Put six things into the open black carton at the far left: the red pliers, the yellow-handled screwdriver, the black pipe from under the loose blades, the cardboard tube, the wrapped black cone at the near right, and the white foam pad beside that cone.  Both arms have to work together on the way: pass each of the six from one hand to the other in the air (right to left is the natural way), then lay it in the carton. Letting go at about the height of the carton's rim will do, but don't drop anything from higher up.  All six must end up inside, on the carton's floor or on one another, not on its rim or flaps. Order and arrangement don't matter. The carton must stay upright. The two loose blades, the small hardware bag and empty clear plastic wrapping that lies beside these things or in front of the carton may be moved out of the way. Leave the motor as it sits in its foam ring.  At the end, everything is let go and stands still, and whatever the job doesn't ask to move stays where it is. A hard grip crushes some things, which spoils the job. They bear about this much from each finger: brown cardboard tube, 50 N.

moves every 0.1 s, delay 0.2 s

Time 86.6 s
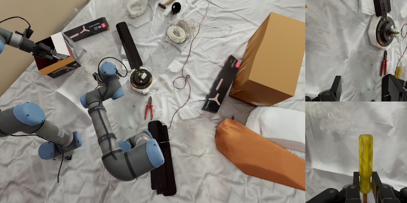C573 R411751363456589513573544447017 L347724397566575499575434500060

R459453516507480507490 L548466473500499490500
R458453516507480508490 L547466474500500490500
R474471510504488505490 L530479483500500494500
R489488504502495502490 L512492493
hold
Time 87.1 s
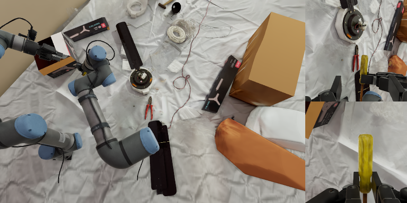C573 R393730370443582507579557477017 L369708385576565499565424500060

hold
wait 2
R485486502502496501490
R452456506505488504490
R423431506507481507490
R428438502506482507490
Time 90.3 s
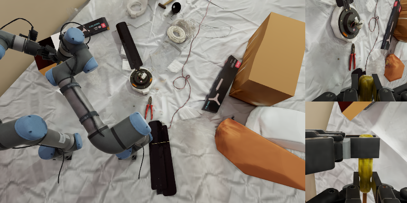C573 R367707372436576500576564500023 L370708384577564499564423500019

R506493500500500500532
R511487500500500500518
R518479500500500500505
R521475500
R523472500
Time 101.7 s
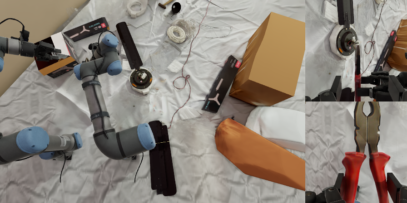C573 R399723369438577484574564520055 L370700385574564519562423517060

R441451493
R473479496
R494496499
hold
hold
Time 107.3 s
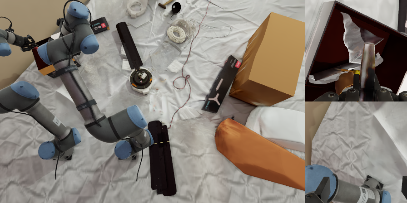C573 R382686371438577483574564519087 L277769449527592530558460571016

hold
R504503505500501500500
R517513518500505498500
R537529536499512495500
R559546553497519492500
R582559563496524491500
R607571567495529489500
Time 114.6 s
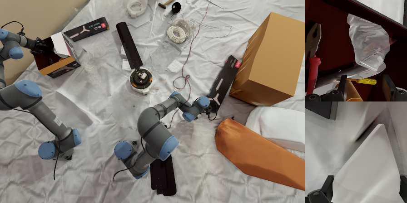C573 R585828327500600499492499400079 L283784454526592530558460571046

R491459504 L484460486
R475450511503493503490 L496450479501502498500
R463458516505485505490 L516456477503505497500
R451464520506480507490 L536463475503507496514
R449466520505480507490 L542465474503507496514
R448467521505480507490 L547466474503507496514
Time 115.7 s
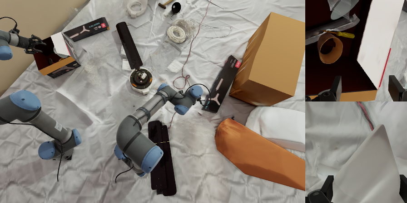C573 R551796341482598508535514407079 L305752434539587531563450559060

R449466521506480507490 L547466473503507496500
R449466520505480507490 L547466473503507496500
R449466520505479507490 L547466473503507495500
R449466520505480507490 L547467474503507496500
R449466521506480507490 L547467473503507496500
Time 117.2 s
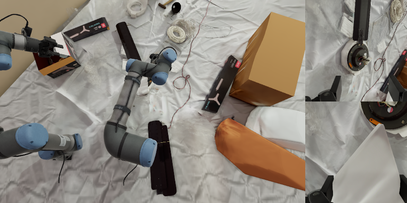C573 R481748370445584498582553481079 L369706395565572525565430530060

R450467520505480507490 L547466473503507496500
R450467520505480507490 L547465473503506496500
R450467520505480507490 L547465473503507495500
R468480513503487505490 L529478483502504497500
R486493506501495502490 L512491493
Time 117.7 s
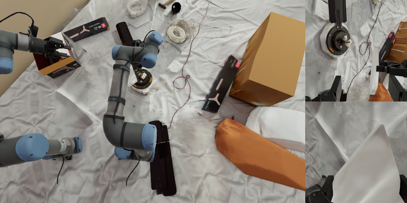C573 R458732380439578486577562513079 L390690383572566520563425519060

R500502500
R500502500
hold
hold
hold
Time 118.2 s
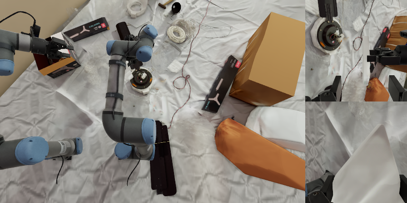C573 R453728382438577483574564519079 L395686379574564519562423517060

hold
R493495505
R473481516
R445462528500500499490
R419447534
R401437530
R394436520
R398440508
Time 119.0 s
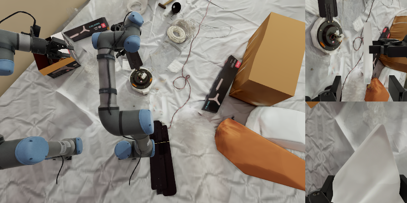C573 R431714392439577483575563520079 L395686379574564519562423517060

R416453499
R444470496500500501490
R475488497
R494497500
hold
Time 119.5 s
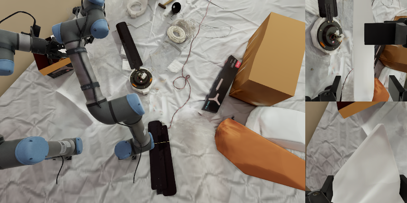C573 R394691395438577483574564520079 L395686379574564519562423517060

hold
hold
hold
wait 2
L500500500500500500460
L500500500500500500460
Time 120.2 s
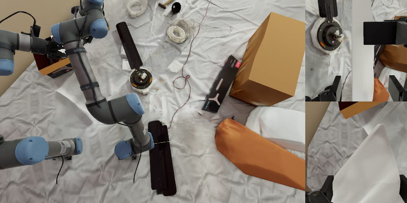C573 R393691395438577483574564520079 L395686379574564519562423517060

L500500500500500500460
L500500500500500500460
L500500500500500500473
L500500500500500500480
L500500500500500500481
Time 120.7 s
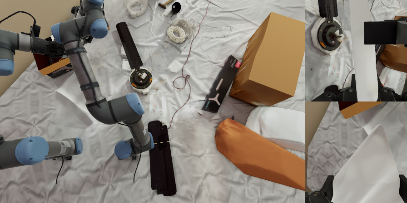C573 R393691395438577484574564520078 L395686380574564519562424517020

L500500500500500500481
L500500500500500500482
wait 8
R500500500500500500514
R500499500500500500509
R501499500500500500509
R501499500500500500505
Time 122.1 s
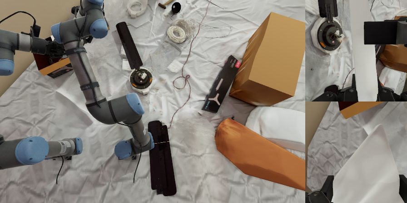C573 R393691395438577483574564520080 L395686380574564519562423517019

R506493502
R511487503
R517480506
R520477506
R523473507
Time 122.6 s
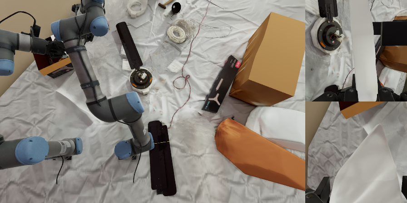C573 R395688395438577483574564520087 L395686380574564519562423517018

R523475506501501501500
R514486504
R506496502
hold
hold
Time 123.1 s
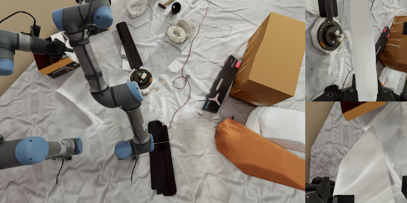C573 R404678398437576485574565520087 L395686380574564519562423517018

hold
hold
L481514521500497502490
L429551571499490506490
L433548565499490505490
L381583591496484508490
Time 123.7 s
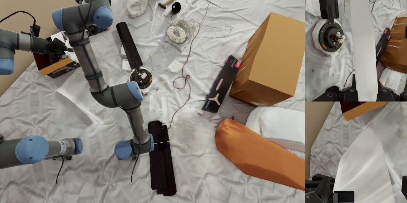C573 R404678398437576485574565520087 L390690385572566521563425518018

L421554554497489506490
L346605582494481510490
L407563541497489506490
L338611553494481509490
L410561522497490505490
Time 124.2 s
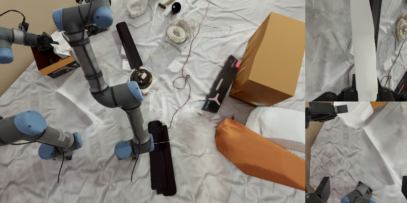C573 R404678398437576485574565520087 L343723419558575532565434536018

L366593521494485507490
L409564506496490504490
L424553504497491503490
L482513500
hold
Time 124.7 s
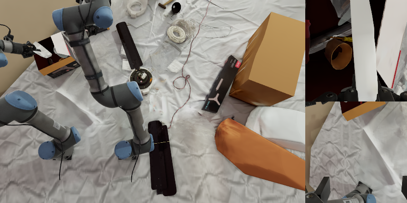C573 R404678398437576485574565520087 L290760430543582537562443554018

hold
hold
L500505501
L500511502
L500516503
L501518503
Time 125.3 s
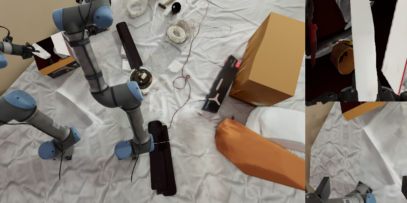C573 R404678398437576485574565520087 L288762431543582538562443555018

L501518503
L501514503
L500513503
L501514503
L501518503
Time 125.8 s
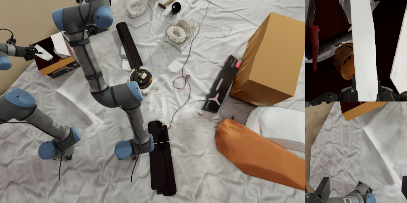C573 R404678398437576485574565520087 L288769432542582538562443555018

L501518503
L500518503
L501513502
L501508501500500500529
L501503500500500500529
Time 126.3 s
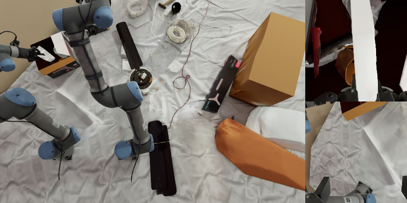C573 R404678398437576485574565520087 L288776433542582538562443555018

L500502500500500500529
L500501500499500500518
L500501501499500500506
hold
hold
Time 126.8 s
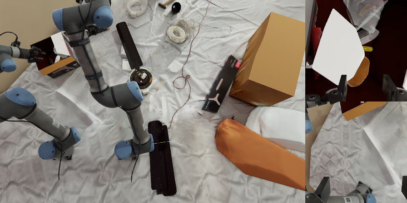C573 R404678398437576485574565520087 L288777433542582537562443555047

hold
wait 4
L500484497
L500468494
L499455491
L498455491
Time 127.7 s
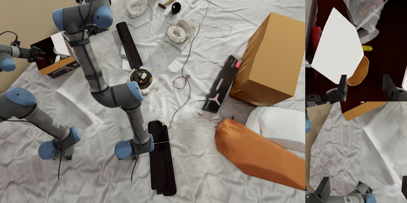C573 R404678398437576485574565520087 L289775433543583537561444555046

L503451487501500501540
L509447483501500501540
L513444479501500500540
L513444479500500500527
L507464487500500500515
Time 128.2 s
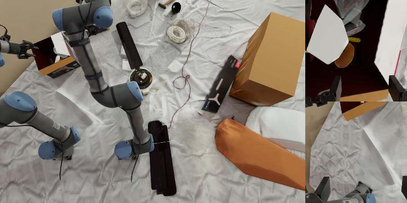C573 R404678398437576485574565520087 L291753427542583537562444555067

L502483495
hold
hold
hold
hold
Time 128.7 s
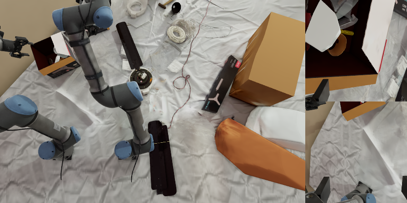C573 R404678398437576485574565520087 L293741423542583537562444555087

hold
hold
hold
hold
hold
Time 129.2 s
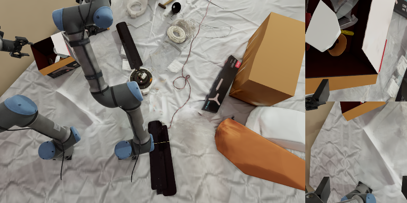C573 R404678398437576485574565520087 L293741423542583537562444555087

hold
hold
hold
hold
hold
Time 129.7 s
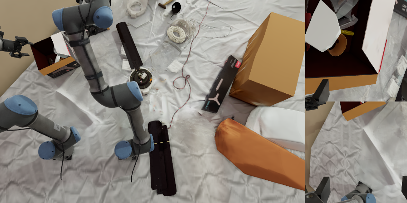C573 R404678398437576485574565520087 L293741423542583537562444555087

done
